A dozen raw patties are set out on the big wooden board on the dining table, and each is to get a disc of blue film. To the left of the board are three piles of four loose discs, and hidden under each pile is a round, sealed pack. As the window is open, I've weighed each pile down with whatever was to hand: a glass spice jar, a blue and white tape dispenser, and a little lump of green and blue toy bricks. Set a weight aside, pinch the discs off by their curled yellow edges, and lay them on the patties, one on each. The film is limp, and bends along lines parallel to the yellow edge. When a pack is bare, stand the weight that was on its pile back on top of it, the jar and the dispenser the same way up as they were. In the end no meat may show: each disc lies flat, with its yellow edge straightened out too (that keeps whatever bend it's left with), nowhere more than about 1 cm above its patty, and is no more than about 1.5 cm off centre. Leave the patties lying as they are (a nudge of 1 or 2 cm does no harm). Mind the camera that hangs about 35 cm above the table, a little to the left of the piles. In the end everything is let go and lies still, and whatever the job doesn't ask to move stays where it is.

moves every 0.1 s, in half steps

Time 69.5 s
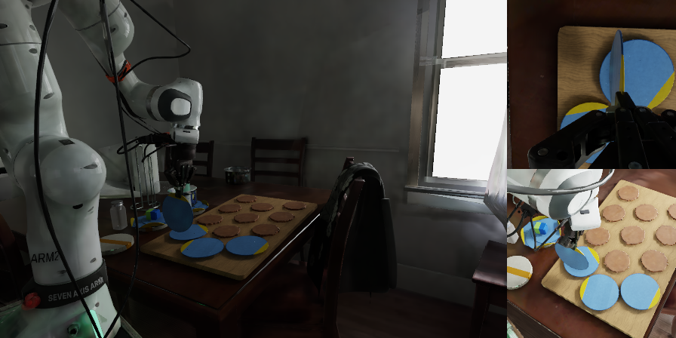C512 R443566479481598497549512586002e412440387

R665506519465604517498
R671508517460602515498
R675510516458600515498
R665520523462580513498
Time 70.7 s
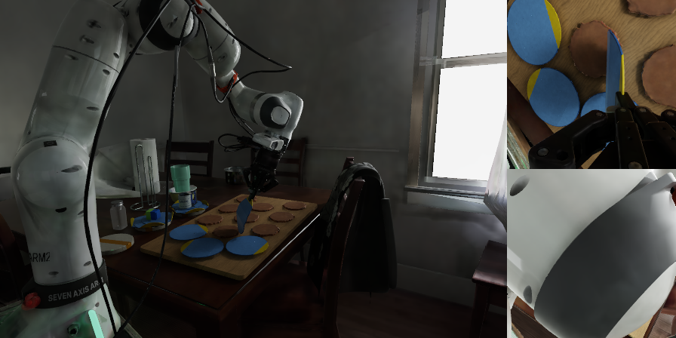C512 R497574486457590491587544524002e454458413

R607572533487496520498
R591574531489496518498
R579576529489496518498
R563568524490494512498
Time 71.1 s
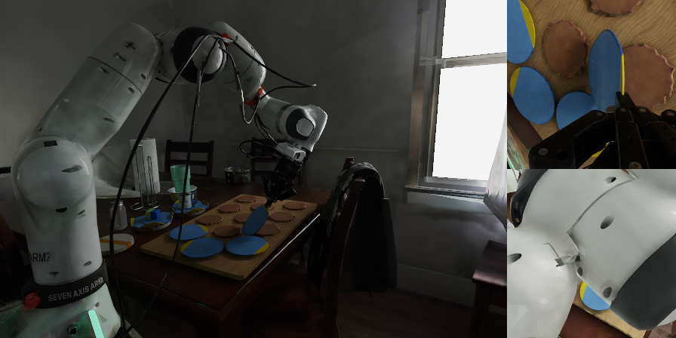C512 R509582490450586489583552523002e466473420

R555562518492494508498
R542548513492494504498
R532538505492494502498
R524528499492494500498
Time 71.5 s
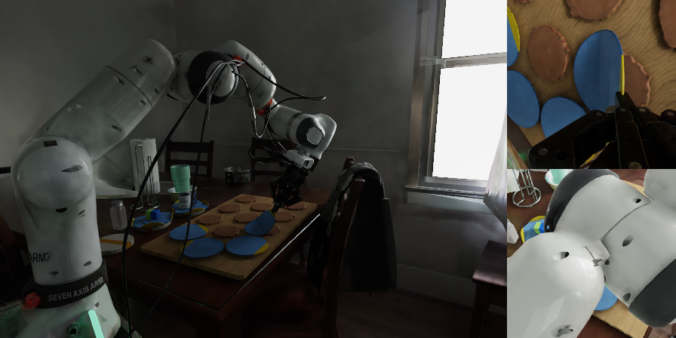C512 R514587493447584489581554523002e471482423

R518522493492494500498
R512520490492494500498
R510518488492494500498
R508520488492494500498
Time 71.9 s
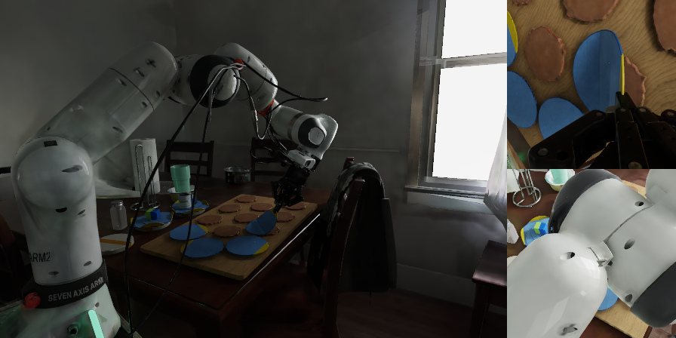C512 R515587493447584489581554523002e471484424

R508520488492494500498
R506520490492496498498
R504516494
R502508498
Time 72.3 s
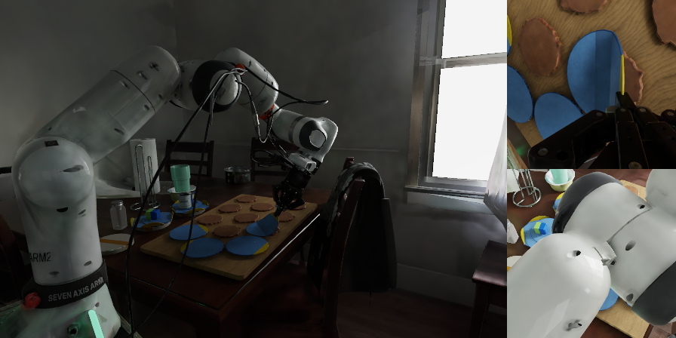C512 R516590492448584485580555523002e472486425

hold
R500494500
R500494500
R500496498
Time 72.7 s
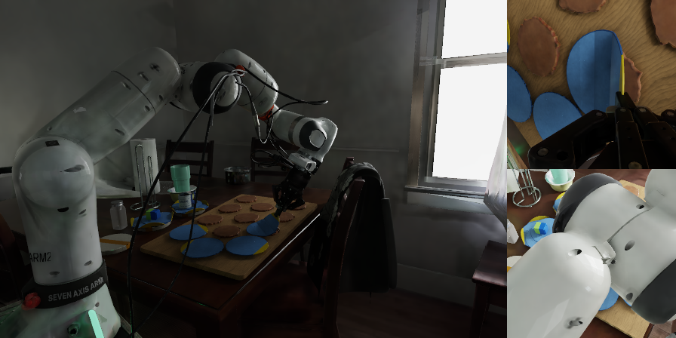C512 R516590492448584484581554523002e472487426

hold
R498498498
R498498498
R498498498
R498498498
R498498498
R498498498
R498498498
R498498498
R498498498
R498498498
R498498498
R498506498
R498516500
R500516500502500502516
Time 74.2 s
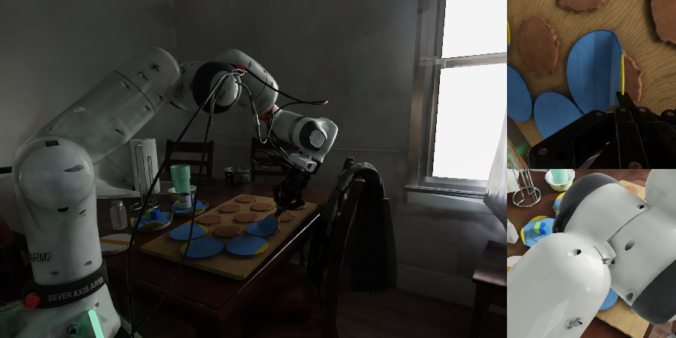C512 R516590491448584484581555523003e472487426

R500514502502500500516
R502512504502500500514
R504512506
R504510508
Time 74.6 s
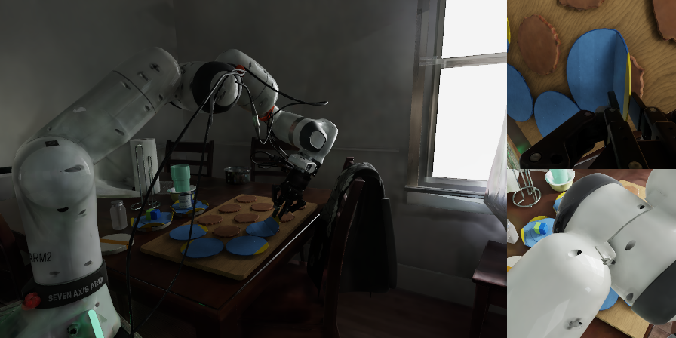C512 R516590491447583484580555522018e472487426

R504510508
R504510508
R504510508
R504510508
R502508508
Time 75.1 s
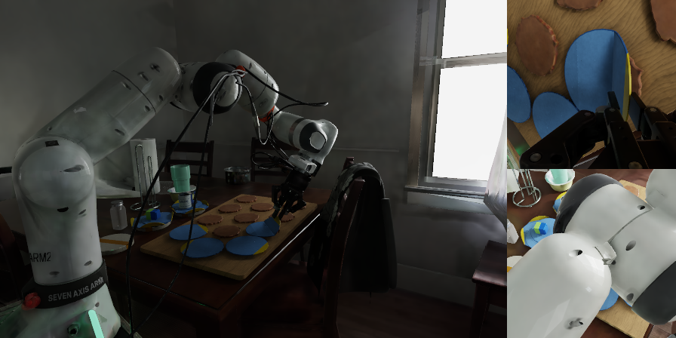C512 R516591491448584484581555522018e472487426

R502504506
R510478510504498500531
R521450515504496500531
R481432523516476497540
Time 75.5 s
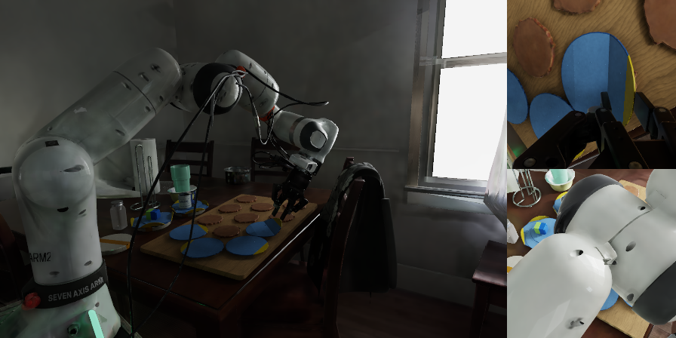C512 R517590493449585485581553524036e472486426

R433422526528458497537
R375434522534442495529
R338446513538434491520
R316458498536428487511
